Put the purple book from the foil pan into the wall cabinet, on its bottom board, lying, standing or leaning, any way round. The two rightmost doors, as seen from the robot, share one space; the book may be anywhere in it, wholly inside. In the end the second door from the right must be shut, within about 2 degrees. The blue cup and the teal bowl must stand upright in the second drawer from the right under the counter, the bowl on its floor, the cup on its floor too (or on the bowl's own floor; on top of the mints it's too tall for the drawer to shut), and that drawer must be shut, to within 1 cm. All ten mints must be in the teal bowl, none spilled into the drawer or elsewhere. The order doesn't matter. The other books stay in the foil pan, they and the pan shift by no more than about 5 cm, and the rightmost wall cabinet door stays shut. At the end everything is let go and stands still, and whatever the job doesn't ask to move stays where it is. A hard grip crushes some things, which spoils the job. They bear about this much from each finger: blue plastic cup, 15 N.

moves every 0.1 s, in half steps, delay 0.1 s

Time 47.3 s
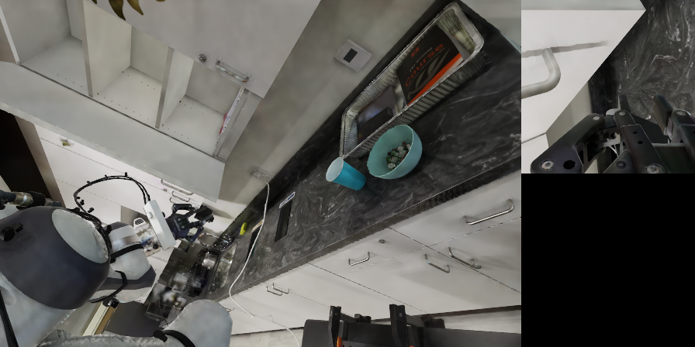C512 R377517427539564567464577447030e425469288

R522448566511520494500
R532450554510514496500
R535452547510510498500
R545454538509502499500
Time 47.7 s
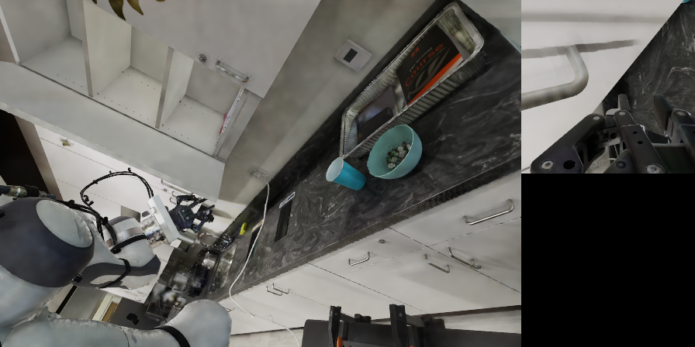C512 R383516435549560563462580454030e419463295

R552456530509498499500
R564456529508492501500
R576456532506486502500e554542475
R586456534506482502500e562550470
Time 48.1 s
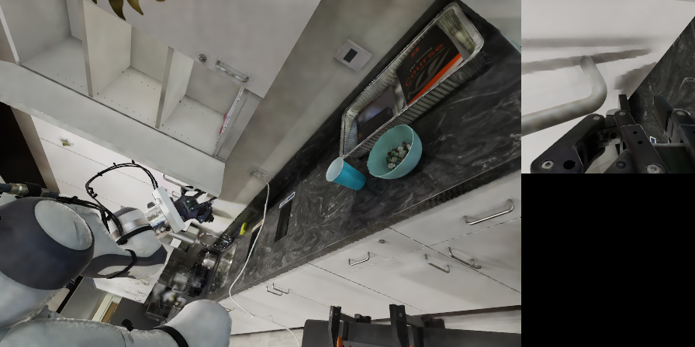C512 R392516439552558562461581456030e419463295

R568456528505482504500
R564456533505480504500
R560456538505478504500
R565458547506476502500
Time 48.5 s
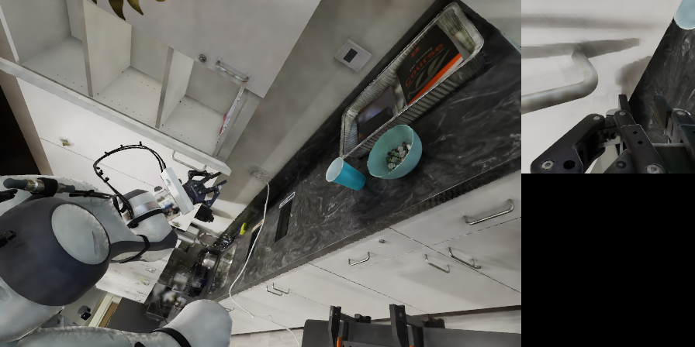C512 R406516442550559563462581455030e425467293

R550458540506478502500
R554458546506480500500
R556458552506480500500
R562458560506478500500e543536516
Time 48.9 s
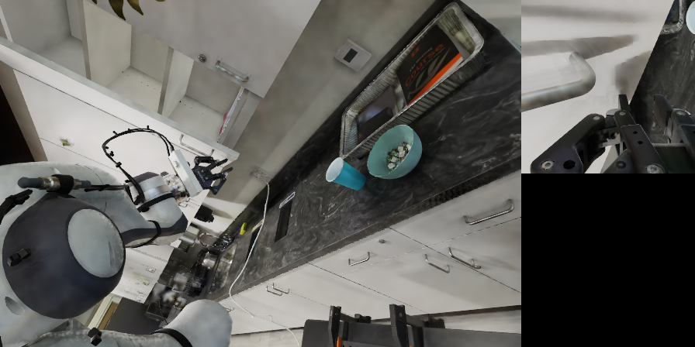C512 R417516446547560565463580453030e428470292

R550458556506480500500e542536518
R549458564506480500500
R545460573506478502500
R549460581506476502500
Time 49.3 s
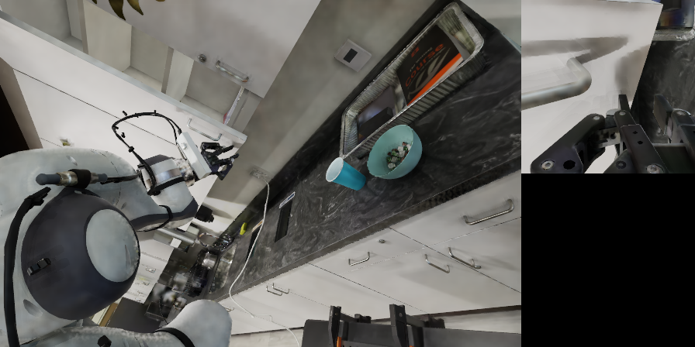C512 R428516451545560567465580452030e431472294

R538460574508478501500
R539460579508478501500
R538462585508478501500
R540464590506478500500
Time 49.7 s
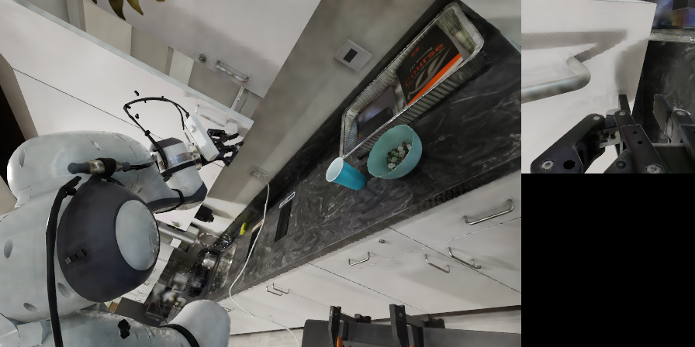C512 R437515459541560569467580450030e435475299

R533466583506480500500
R527466581506480500500
R519468575507482503500
R512470570507482503500
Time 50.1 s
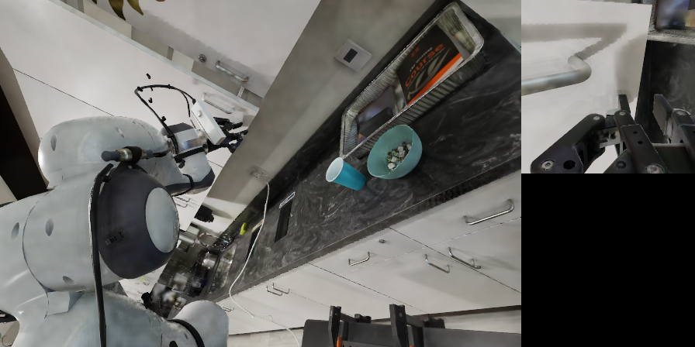C512 R444514467539559570470580449030e438477305

R505474565507482503500
R501476559506482502500
R497478553506484502500
R495480548505484504500
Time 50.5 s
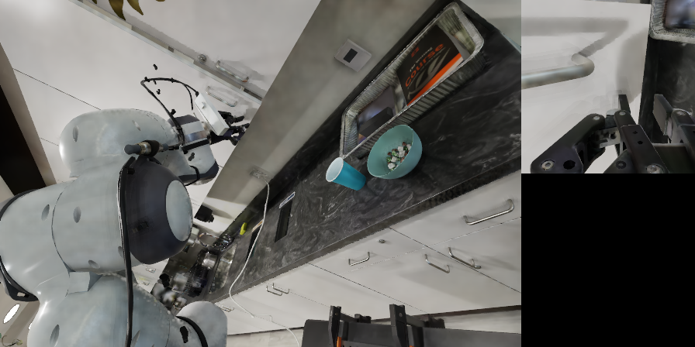C512 R448513473537559572472581448030e439479310

R494480545505484504500
R493482543505484504500
R493484543505486504500
R490486539504486506500
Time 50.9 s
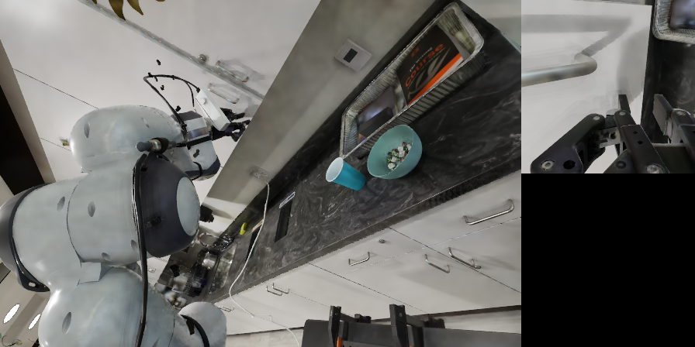C512 R450513476537559572473581448030e440481312

R485486535504486506500e520532524
R482486532504486506500
R480486526504486506500
R481488525504488506500
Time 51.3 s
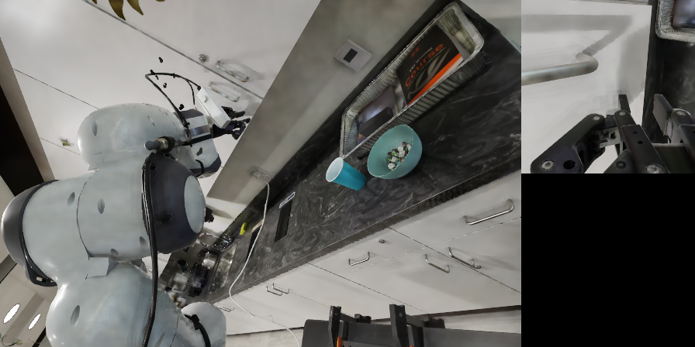C512 R451512477536558573473581448030e441482313

R481488525505488504500
R483490521503490503500
R487494516503492503500
R494496508
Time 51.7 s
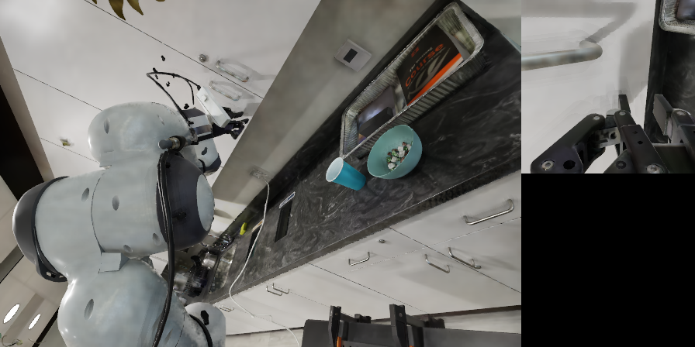C512 R449512479532558575474581448030e442484315

R500496506
R500496504
R502494505
R502494505
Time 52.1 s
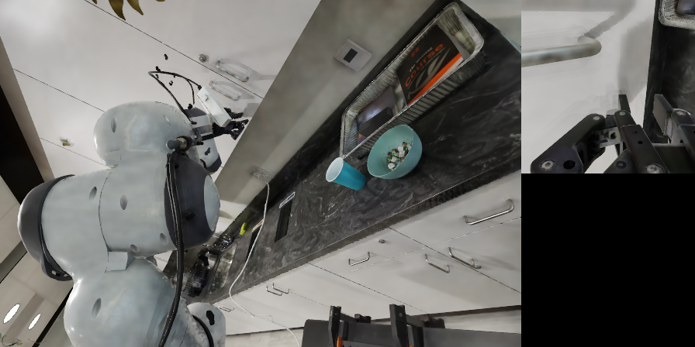C512 R448512480530558575473581448030e443485314

R502494505
R502494505
R502494505
R502494505
R502494505
R502494505
R490510483
R478524458
R470536442
R455540427495508496506
R441538417492514494506
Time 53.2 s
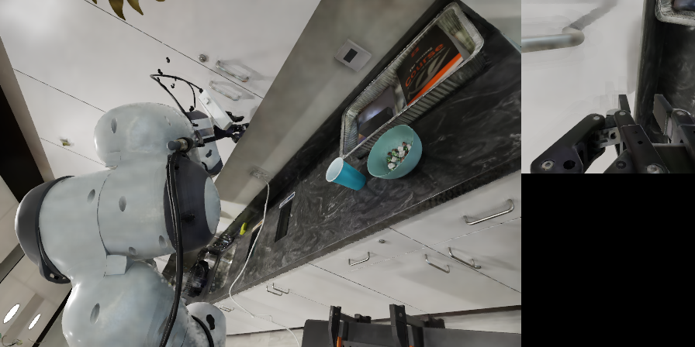C512 R446514478529559576474581447030e443485313

R431536415487520490505
R448530426488522488500
R453536426485524485500
R454540424483528484500
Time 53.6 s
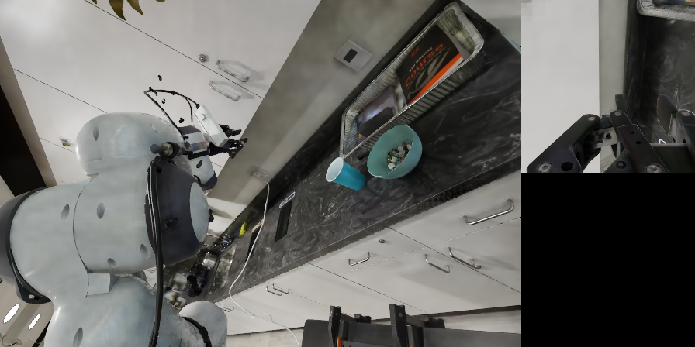C512 R435518470530562573473579444036e442482308

R450546418480530485500
R461540427484526487500
R462544426484528487500
R462552424482530486500
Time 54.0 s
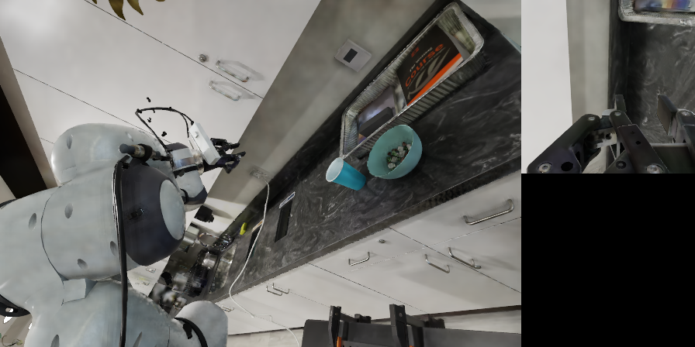C512 R425522464536565567472576441036e438477307

R456558419482532486500
R468550432484528487500e449450498
R468554432484528487500e448452504
R467558434484528487500
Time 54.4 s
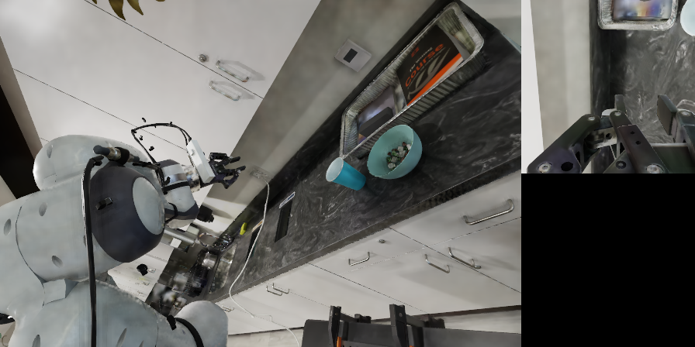C512 R416527456542570558469571437036e433472307

R457564432483530489500
R467552443488526488500
R467556445488528486500
R469560444486528488500
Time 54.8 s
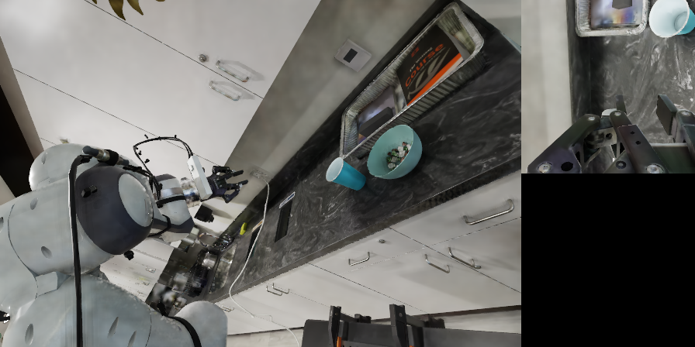C512 R408535450546573550465567434036e429469310

R463568439484530487500
R474556448488528486500
R478560450488528486500
R478568450488530486500
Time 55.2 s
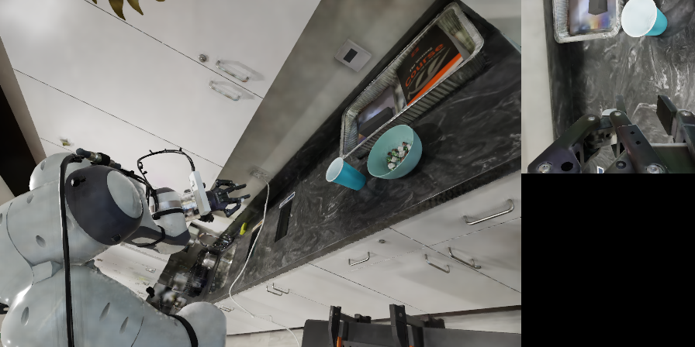C512 R400542445549577541460562432036e424465315

R475578446486532488500
R487564453488528486500e438470544
R486564455489528485500e433470546
R486566455489528485500
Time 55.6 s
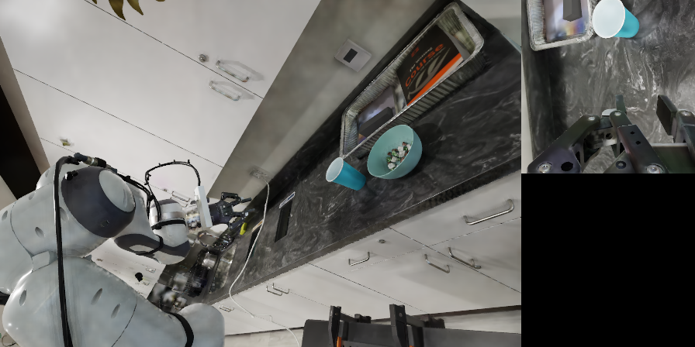C512 R392552440551580532454557431036e418462322

R482572454488530486500
R493554460491526485500
R494552463492528484500
R494556463492528484500
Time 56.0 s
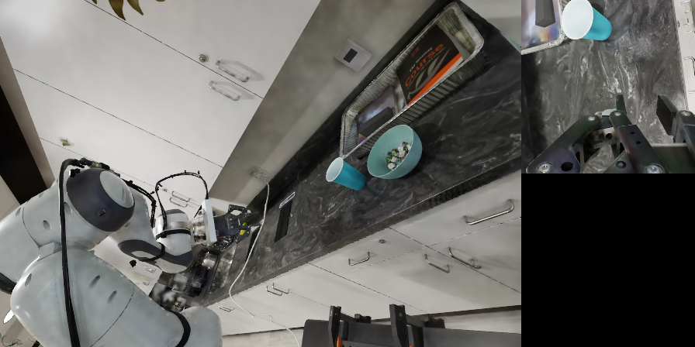C512 R384562436552582522449551431036e411461330

R489566459492530484500
R497550466494526482500
R497550466497526481500
R497554466496526483500
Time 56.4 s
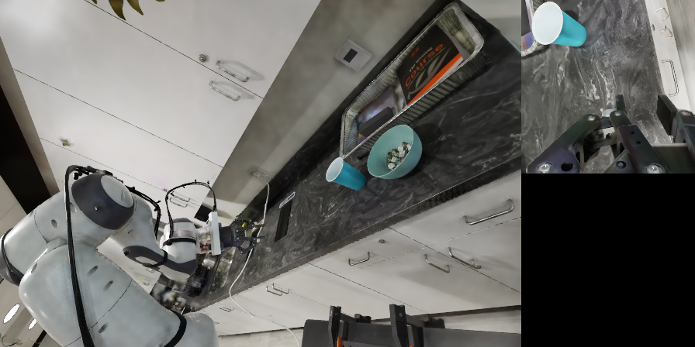C512 R378572432554583513444547432036e403460338

R492564462494528484500e466522566
R500550463495524485500
R496554462495524485500
R495564461495526487500
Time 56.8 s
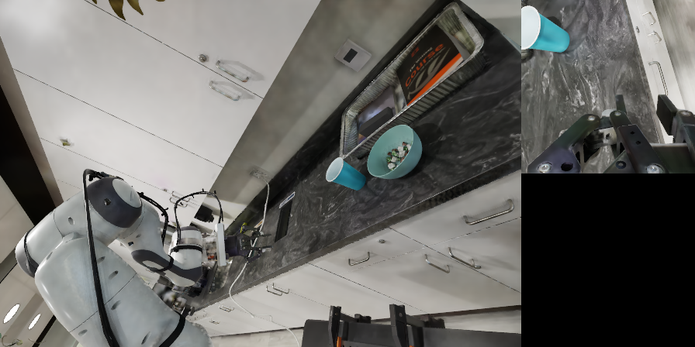C512 R373581430557582506440547435036e398462347

R489576459493528486500
R496564464492524488500
R493568465495524487500
R495572465495526485500
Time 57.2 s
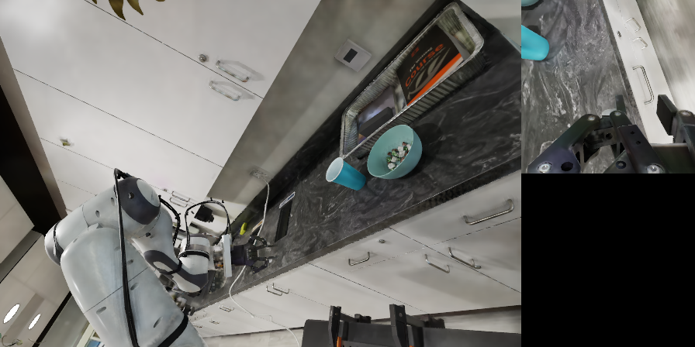C512 R367591426559581498436545438036e396468356

R492578466496526483500
R499564471498522484500
R500566474500520480500
R505570478504520476500
